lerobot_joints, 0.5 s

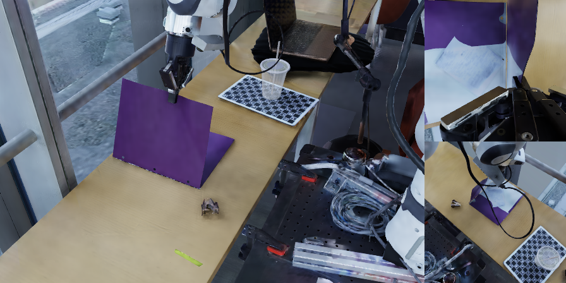R joints -25 31 18 -96 13 120 -17, 659 -34 210, -2 38 -93, -1 93 38, 2. Camera 118 752 826, 37 -69 -63, -88 -48 0
{"j1.pos": -25.5, "j2.pos": 31.2, "j3.pos": 18.5, "j4.pos": -95.5, "j5.pos": 13.0, "j6.pos": 120.3, "j7.pos": -17.0, "grip.pos": 2}

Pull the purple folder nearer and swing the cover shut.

{"j1.pos": -25.6, "j2.pos": 31.6, "j3.pos": 18.8, "j4.pos": -94.8, "j5.pos": 12.9, "j6.pos": 120.8, "j7.pos": -17.1, "grip.pos": 0}
